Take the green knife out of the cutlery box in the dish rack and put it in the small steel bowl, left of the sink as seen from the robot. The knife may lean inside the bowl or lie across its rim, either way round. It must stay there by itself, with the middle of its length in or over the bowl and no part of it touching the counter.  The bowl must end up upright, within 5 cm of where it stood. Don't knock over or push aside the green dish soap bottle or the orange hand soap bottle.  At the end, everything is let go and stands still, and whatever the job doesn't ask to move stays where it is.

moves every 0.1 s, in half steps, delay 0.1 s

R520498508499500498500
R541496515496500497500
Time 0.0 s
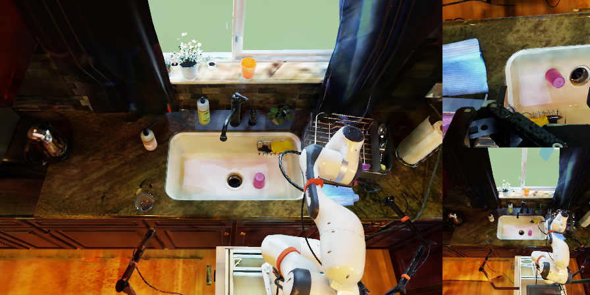C560 R596790382492600502401492508088e566715266

R590492533495502494489
R635488550490502489489
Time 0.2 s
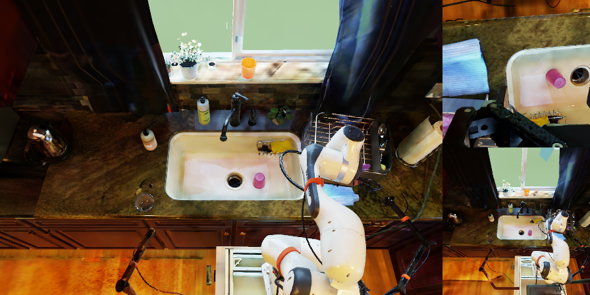C560 R598790382493600502401492508088e567714267

R674490565487502487481
R697494575481504485491
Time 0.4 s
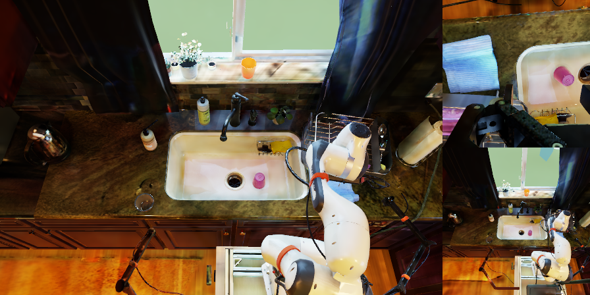C560 R606789385495600501401495509076e568711272

R709502581478504484482
R713506585476504483490
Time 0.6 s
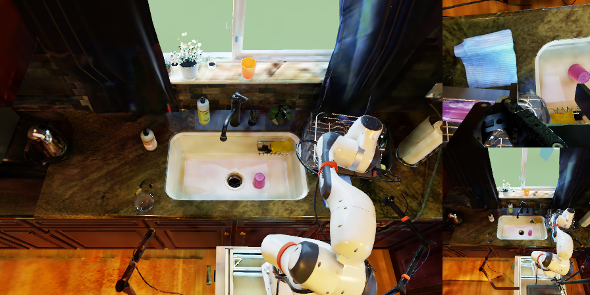C560 R619788389498600498401498511067e571707282

R714514587478502482487
R714520587478502484500
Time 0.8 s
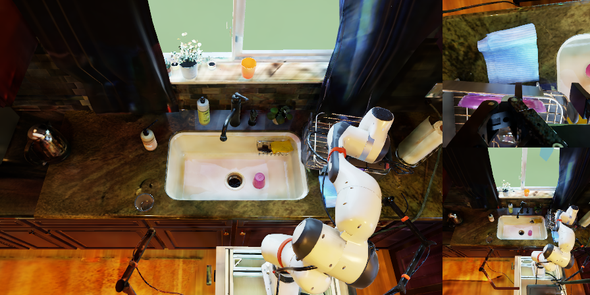C560 R634789394501600494401502512057e574704296

R707526581481500485492
R699530579482500487495
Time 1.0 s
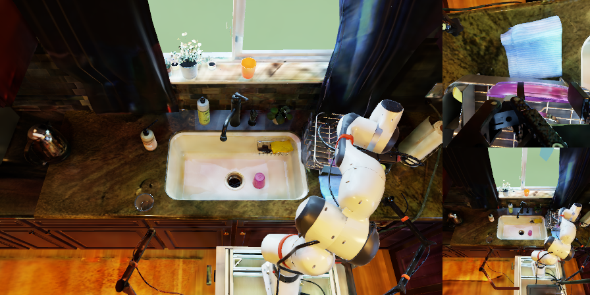C560 R648791400505599489401506513053e577704310

R670530571486500489493
R645530566488502490500
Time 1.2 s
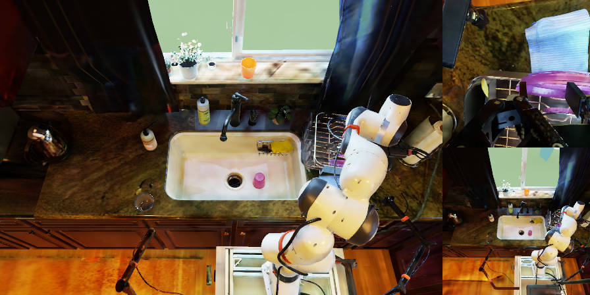C560 R662794404509598485401511513048e581706322

R608522553492500493500
R580514543496500496500
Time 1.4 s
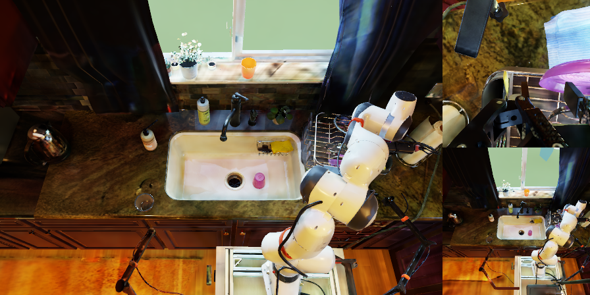C560 R671797408511598481402514513045e584709333

R550502528
R531492518
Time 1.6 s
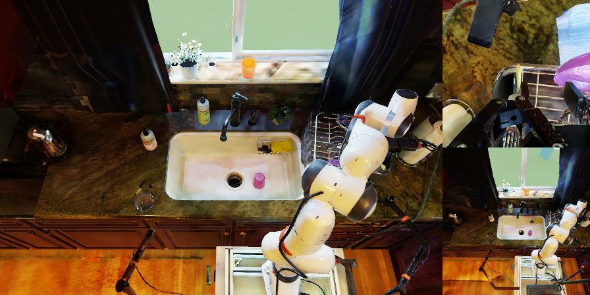C560 R676799410513597480402516513045e586711338

R519488511
R510486506
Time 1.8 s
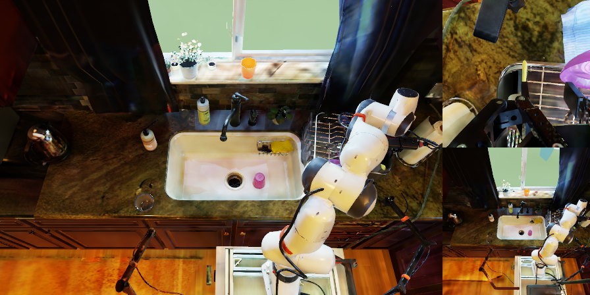C560 R678799411513597479402516513045e587713340

R507488505
R506490504
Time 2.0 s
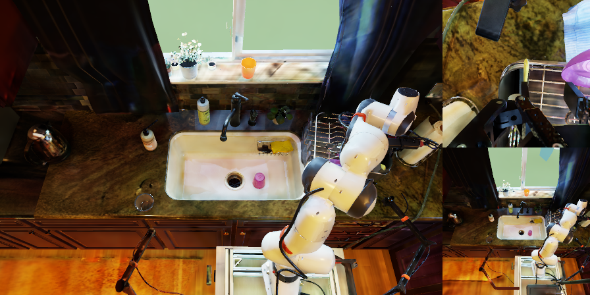C560 R679799412514597480402517513045e587713341

R505494502
R504496498
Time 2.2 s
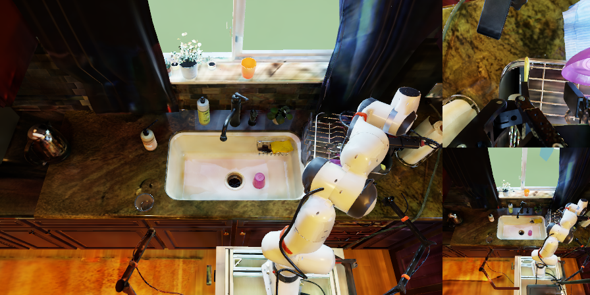C560 R679798412513597481402516513045e587713341

hold
hold
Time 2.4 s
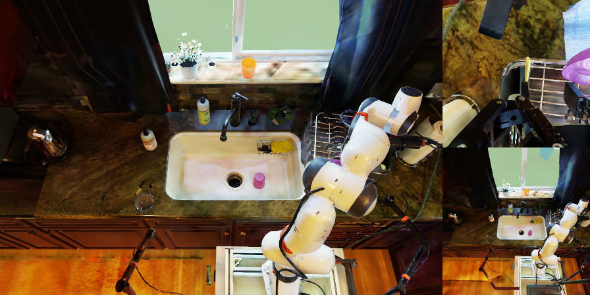C560 R680797412513597481402515513045e588713341

hold
hold
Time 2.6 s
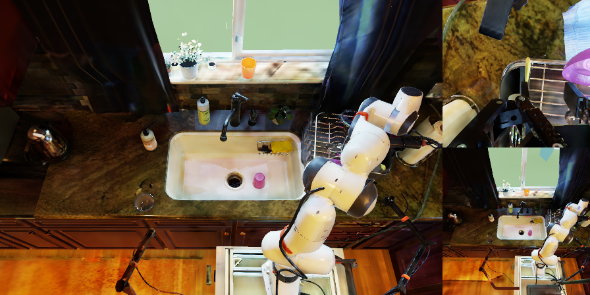C560 R680798412512597480402515513045e588713341

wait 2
R506522495
R512542489500498500500
R523576479499496498500
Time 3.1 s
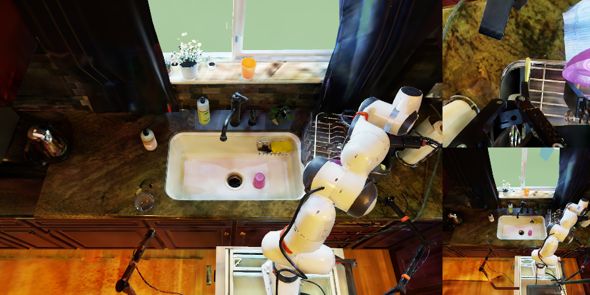C560 R680798412512597480402515513045e588713342

R534604474
R531614473
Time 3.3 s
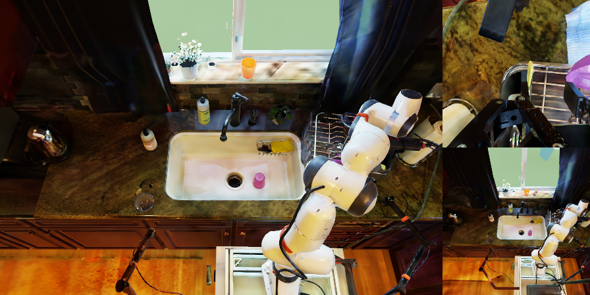C560 R682803410512597479402515512045e589714343

R525610474
R515584481
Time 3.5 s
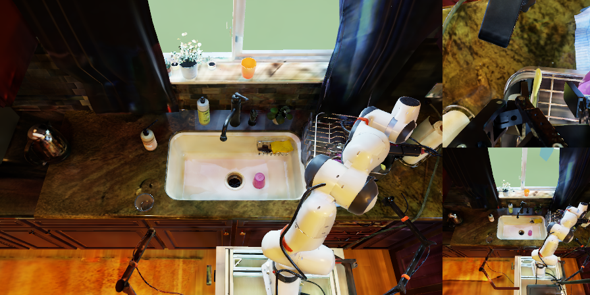C560 R684811408512597478402515512045e590715345

R508560489
R503532496505498497500
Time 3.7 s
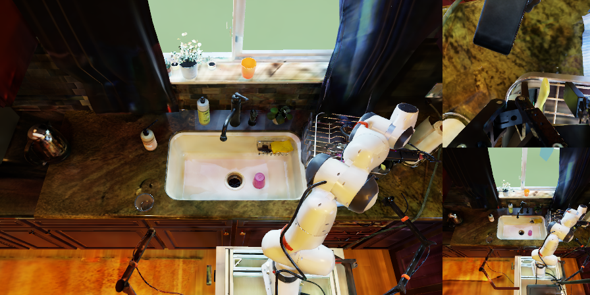C560 R686818406512597477402515512045e591717346

R498514501505498497500
R496506502505498497500
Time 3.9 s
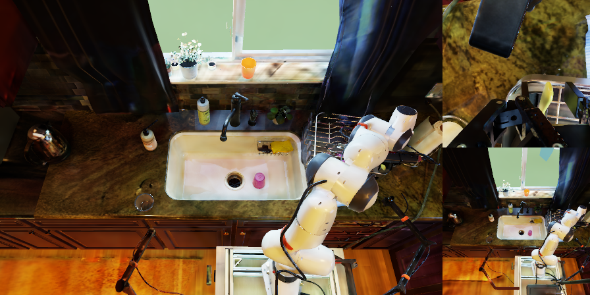C560 R686821406512597477402515512045e592717347

R496504502505498497500
R496504500
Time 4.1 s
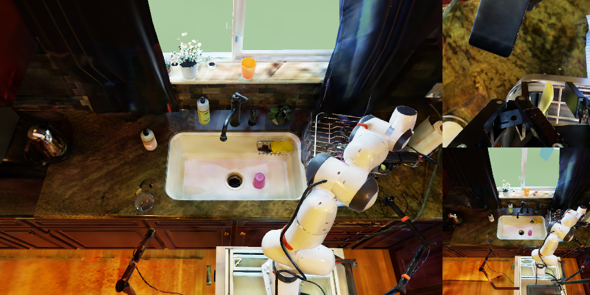C560 R686821406513597478402515511045e592717347

R496504500
R495504498
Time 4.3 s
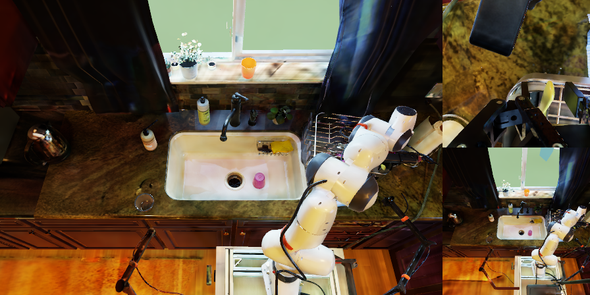C560 R687821406513597478402516511045e592717347

R492500497
R492496497
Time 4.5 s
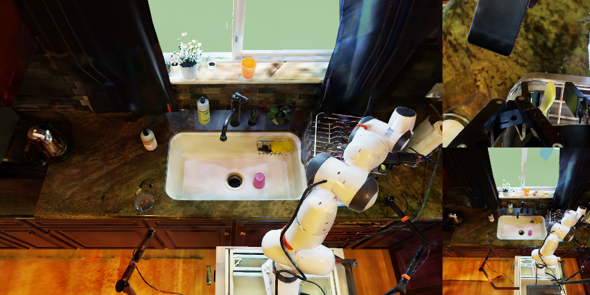C560 R687822406514597479402516511045e592717347

R492494497
R495494498
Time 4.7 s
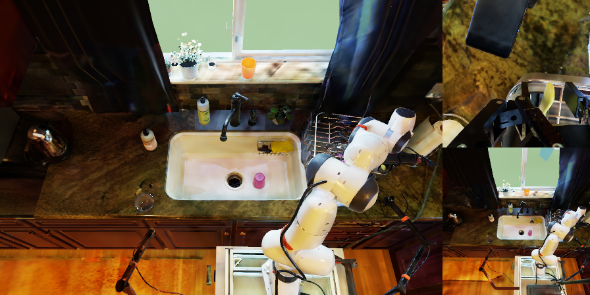C560 R686822406514597480402516511045e592717346

R496496500
hold
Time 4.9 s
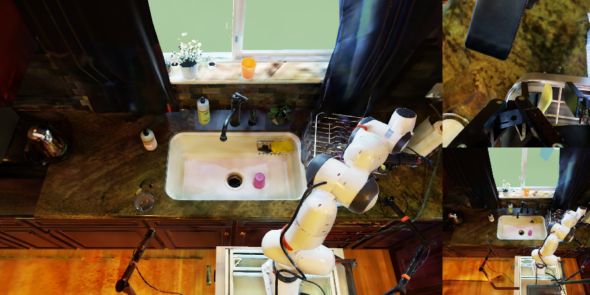C560 R686821406514597480402516511045e591716345

hold
hold
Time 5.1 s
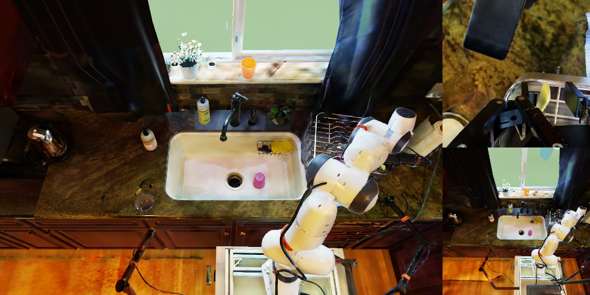C560 R685821406513597480402516511045e591716345

R504502500
R504502500
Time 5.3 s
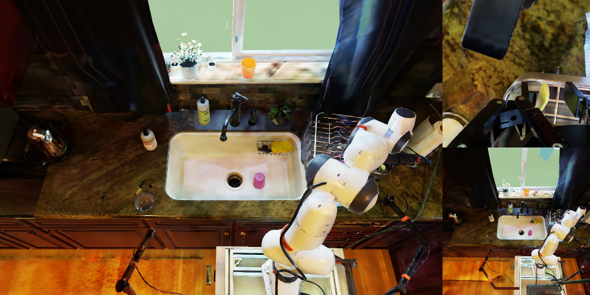C560 R685821406513597480402516511045e591716345

R504502500
R504502500
R504502500
R504502500
R504502500497500499460
R504502500498500501460
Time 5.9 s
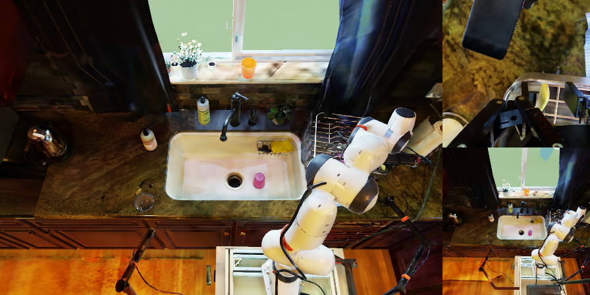C560 R685821406514597480402516511044e591716345

R504502500498500501460
R503502501500500500468
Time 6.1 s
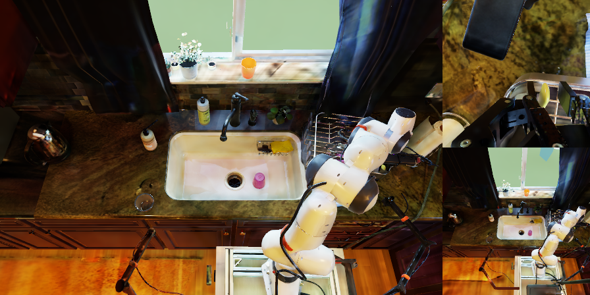C560 R685821406514597480402516511027e591716345

R504500503500500500479
R504498503500500500489
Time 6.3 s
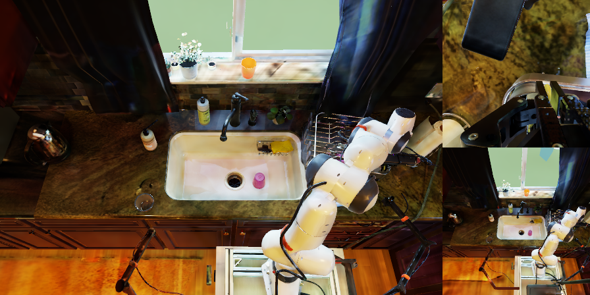C560 R685821406514597480402516511010e591716345

R504498503500500500493
R504498503500500500493
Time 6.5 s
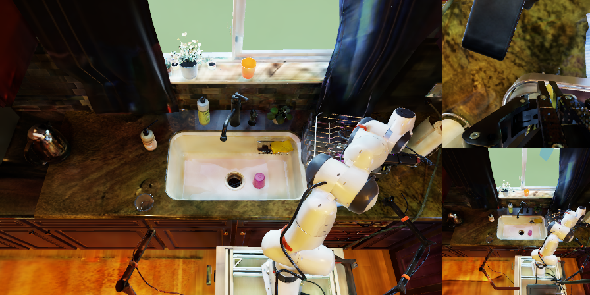C560 R685821406514597480402516511008e591716345

R503498501500500500493
hold
hold
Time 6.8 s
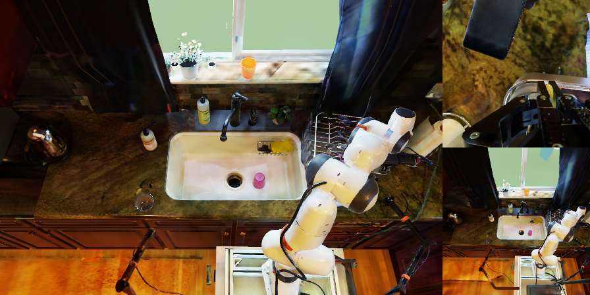C560 R686821406514597480402516511008e591716345

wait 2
R497486495
R496474488
R492448475
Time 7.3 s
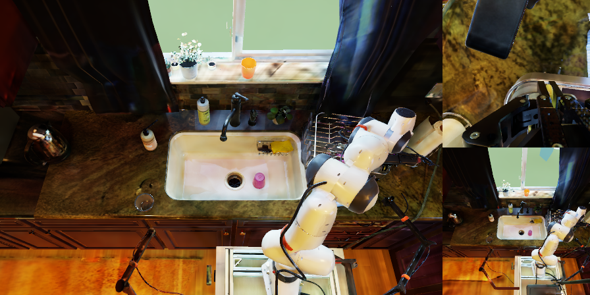C560 R686821406514597480402516511008e591716345

R486424462
R477404451
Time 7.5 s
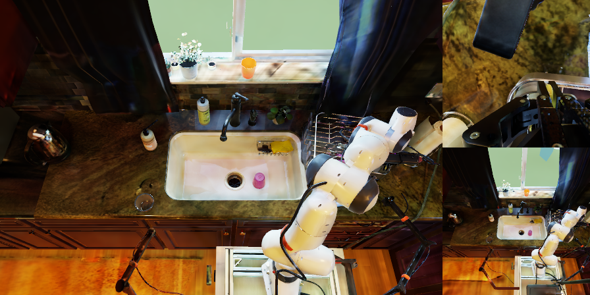C560 R687819406514597480402517511008e591716344

R473392442
R469384439
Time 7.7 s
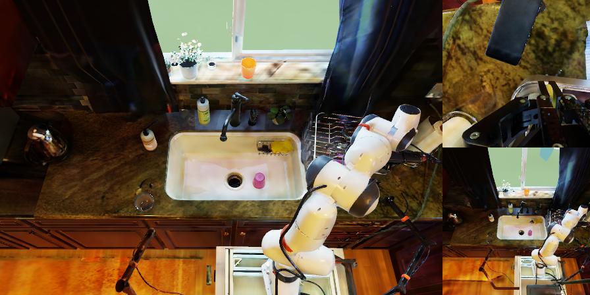C560 R687812403515597479402517510008e590714341

R467384438
R464382438
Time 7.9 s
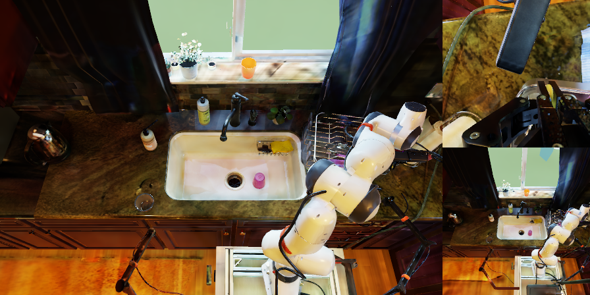C560 R686803400515597479402517511008e588711336

R464380438
R468402446
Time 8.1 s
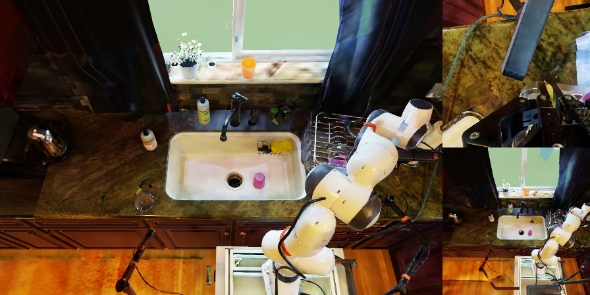C560 R685794396515597479402517511008e586709331

R472426458
R478460473
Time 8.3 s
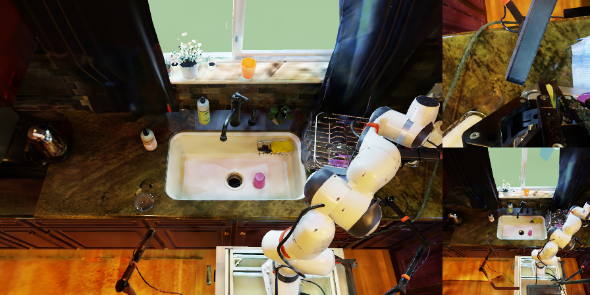C560 R683786392515597480402517511008e585707326

R482486482
R486502489
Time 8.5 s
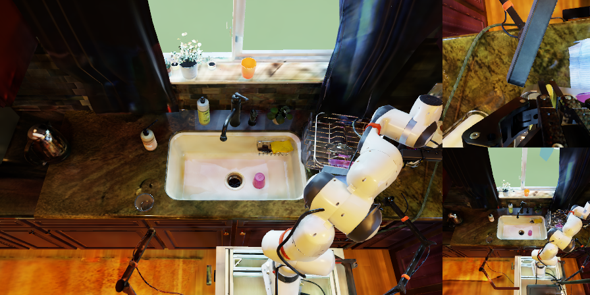C560 R683782391515597481402517512008e584706324

R487506491
R487506491
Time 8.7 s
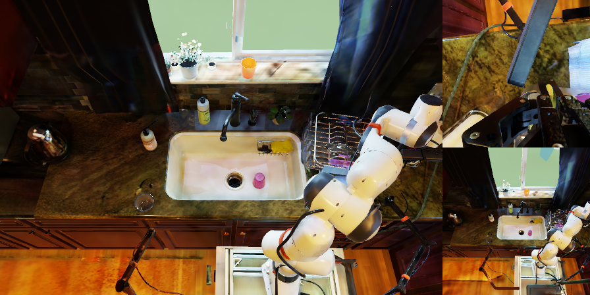C560 R683782390515597481402517511008e584706323

R487506491
R487506493
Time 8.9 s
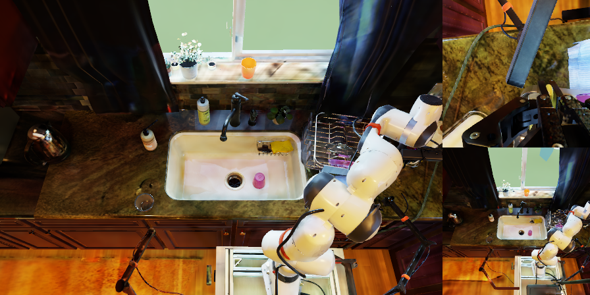C560 R682782390514597480402517511008e584706323

R490504494
R493502495
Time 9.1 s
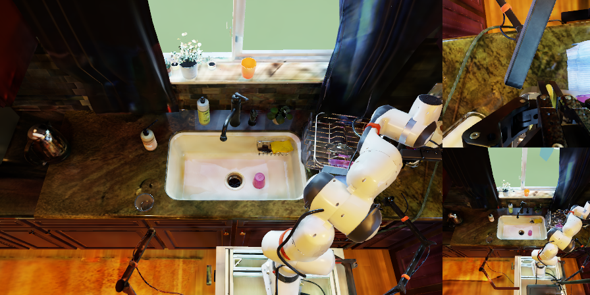C560 R682782390514597480402516511008e584706323

R496500496
R496498497
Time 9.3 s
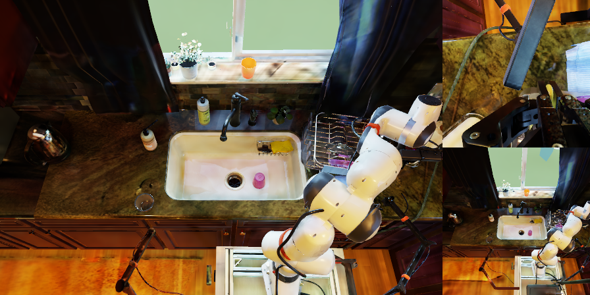C560 R681783390514597479402516511008e584706323

R497498499
hold
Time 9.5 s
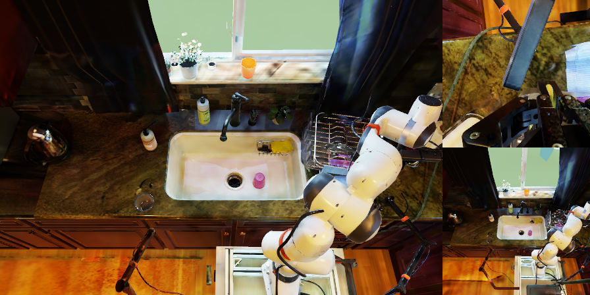C560 R681782389513597480402516511008e583706323

hold
hold
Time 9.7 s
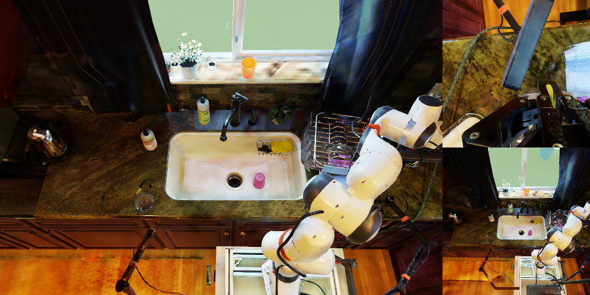C560 R681782389513597480402516511008e583706322

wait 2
R487488497
R472476494501498502493
R430454486502498504493
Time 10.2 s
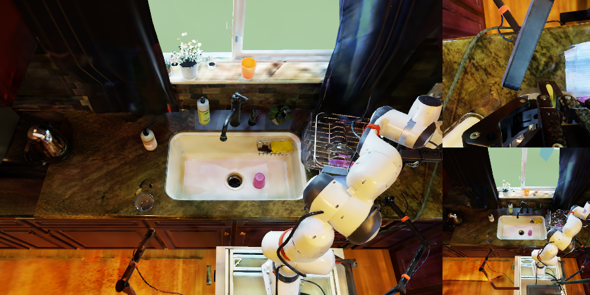C560 R680782389514597480402516510008e583706322

R393436480502496508493
R353428480504496507493
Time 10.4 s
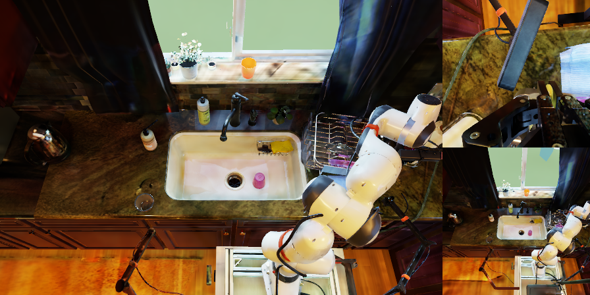C560 R676779389512597479401515509008e582705319

R327430482505498506493
R311446486508492516493
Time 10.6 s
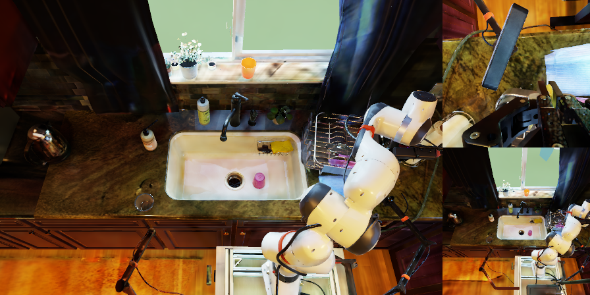C560 R666773388510597480401512507008e579704312

R303464487510484529493
R302482495510482533493
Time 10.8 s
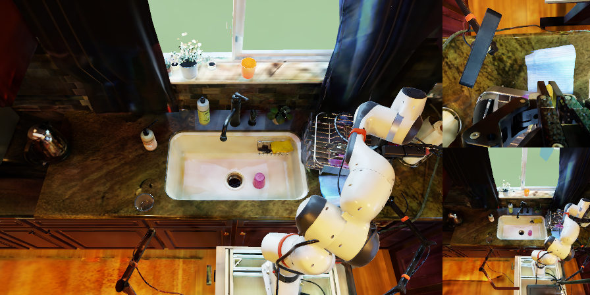C560 R652769387507598481400508504008e576704304

R301496502511484535493
R301502509510484533493
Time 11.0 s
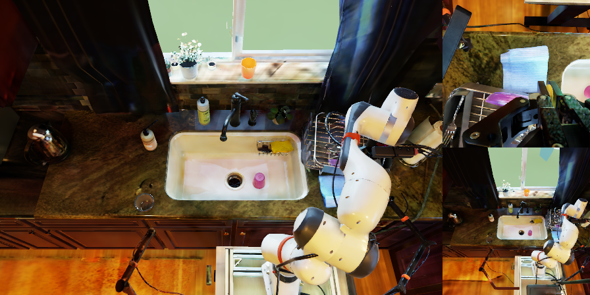C560 R637767387500599484400500498008e574704297

R299504510509486531493
R298504508509488531493
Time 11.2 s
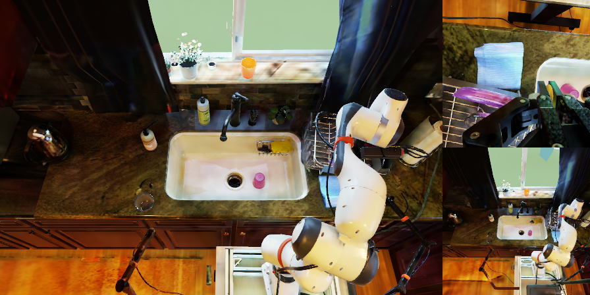C560 R623767388493599486401492492008e573705292

R299504505509488531493
R300506503509488531493
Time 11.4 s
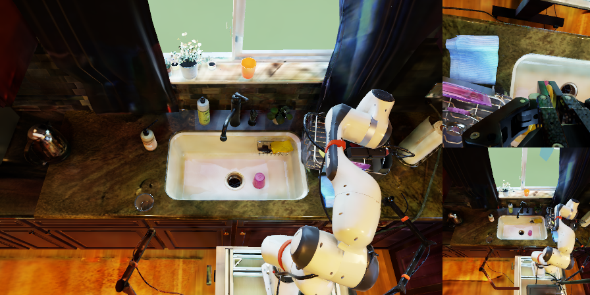C560 R608768389487598487402485487008e572706288

R301510497508488529493
R302514495508490529493
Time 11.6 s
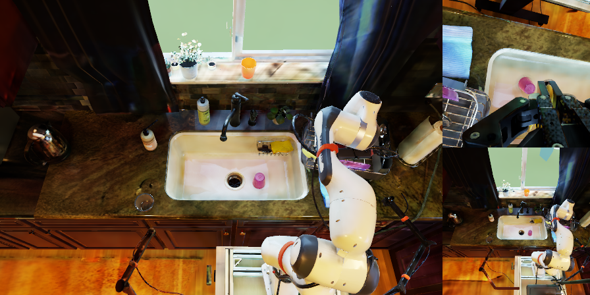C560 R593768389480597488404478482008e572707284

R304518494510490529493
R308524492511490530493
